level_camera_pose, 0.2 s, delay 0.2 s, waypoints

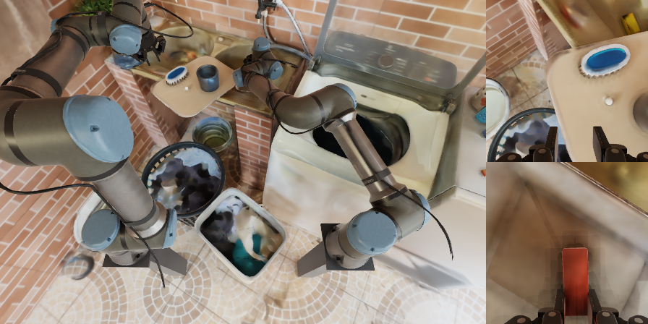R 55 1044 1050, -5 99 11, 89 0 45, 22. L -356 649 813, -10 96 28, 87 -5 49, 36. Camera 1699, -1 87 49, 100 2 0
R514761512495599511589500545022 L411662453490596528587495549036

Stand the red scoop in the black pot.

R514736512495599515581495559000
